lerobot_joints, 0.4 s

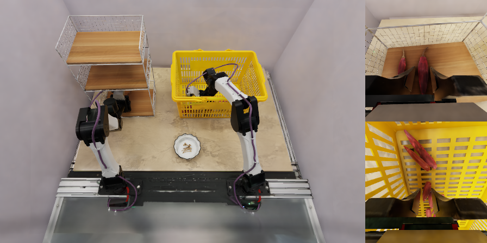R joints 20 136 118 -63 -23 -69, 447 -110 32, -1 41 -91, 100 0 -1, 34. L joints 9 114 42 55 11 4, 480 347 32, 95 -5 -31, -5 -100 0, 44. Camera -162 17 957, 48 -1 -88, 0 -100 1
{"right_j1.pos": 19.5, "right_j2.pos": 136.3, "right_j3.pos": 117.8, "right_j4.pos": -62.9, "right_j5.pos": -23.0, "right_j6.pos": -69.1, "right_grip.pos": 40, "left_j1.pos": 9.1, "left_j2.pos": 114.4, "left_j3.pos": 42.1, "left_j4.pos": 54.9, "left_j5.pos": 11.5, "left_j6.pos": 3.7, "left_grip.pos": 51}

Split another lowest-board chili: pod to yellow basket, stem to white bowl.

{"right_j1.pos": 19.5, "right_j2.pos": 136.3, "right_j3.pos": 117.8, "right_j4.pos": -62.9, "right_j5.pos": -23.0, "right_j6.pos": -69.1, "right_grip.pos": 41, "left_j1.pos": 8.4, "left_j2.pos": 114.8, "left_j3.pos": 42.4, "left_j4.pos": 55.2, "left_j5.pos": 10.1, "left_j6.pos": 2.9, "left_grip.pos": 52}
